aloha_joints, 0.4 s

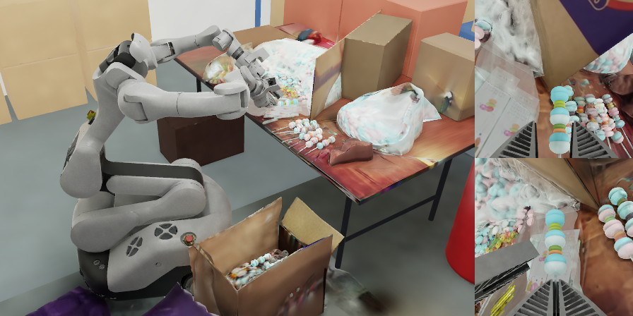R joints 51 -29 -107 -117 157 17 -41, 561 192 705, 52 54 -66, 11 -81 -58, 2. L joints 34 73 2 -117 -148 36 53, 591 230 729, 67 -37 -65, 10 -82 57, 38. Camera 165 -1605 1674, 11 82 -56, 99 -13 0
[0.591, 1.280, 0.031, -2.048, -2.590, 0.629, 0.922, 0.31, 0.887, -0.505, -1.862, -2.038, 2.744, 0.291, -0.716, 0.02]

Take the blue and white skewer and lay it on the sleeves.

[0.548, 1.296, 0.081, -2.061, -2.609, 0.592, 0.930, 0.31, 0.843, -0.544, -1.830, -2.053, 2.731, 0.274, -0.695, 0.02]
